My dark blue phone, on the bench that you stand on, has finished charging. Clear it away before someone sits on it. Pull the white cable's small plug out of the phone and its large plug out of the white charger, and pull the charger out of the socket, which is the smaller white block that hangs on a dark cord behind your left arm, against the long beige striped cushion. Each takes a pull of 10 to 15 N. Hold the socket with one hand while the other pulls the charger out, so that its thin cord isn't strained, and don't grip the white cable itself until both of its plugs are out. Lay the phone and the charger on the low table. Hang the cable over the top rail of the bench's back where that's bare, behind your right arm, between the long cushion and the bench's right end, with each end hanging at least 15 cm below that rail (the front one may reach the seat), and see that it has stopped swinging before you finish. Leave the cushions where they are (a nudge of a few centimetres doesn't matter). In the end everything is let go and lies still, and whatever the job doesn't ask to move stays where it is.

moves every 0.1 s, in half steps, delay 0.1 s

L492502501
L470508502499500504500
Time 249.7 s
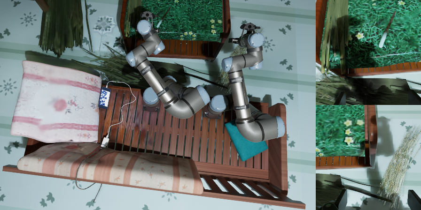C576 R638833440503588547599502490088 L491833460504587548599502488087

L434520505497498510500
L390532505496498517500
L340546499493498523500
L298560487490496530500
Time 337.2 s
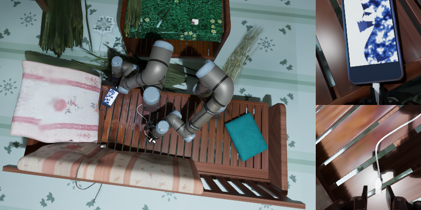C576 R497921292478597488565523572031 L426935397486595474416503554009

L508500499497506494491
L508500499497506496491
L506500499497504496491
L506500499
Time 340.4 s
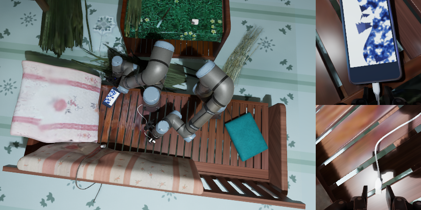C576 R497921292478597488565523572031 L428935397489595472420508559026

L496464497504498497522
L495468495506498497516
L490476485508496497519
L487484476510496497510
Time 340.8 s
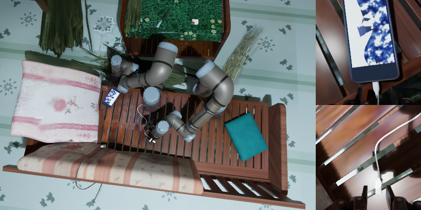C576 R497921292478597488565523572031 L428931397490596473419508558048

L484490474510494497506
L482494468512494496512
L481496464514494496508
L483498466514494496506
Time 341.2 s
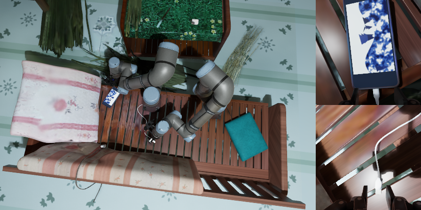C576 R497921292478597488565523572031 L425929393492597477418507557054

L483498464514494496512
L483498462514494496508
L483498466512496496506
L483498466514494496512
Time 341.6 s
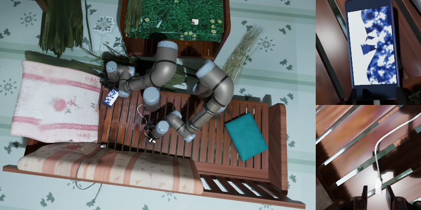C576 R497921292478597488565523572031 L423929389494598482417505555064

L483498466514494496508
L483498466514494496506
L484498468512496496512
L484496470512496496508
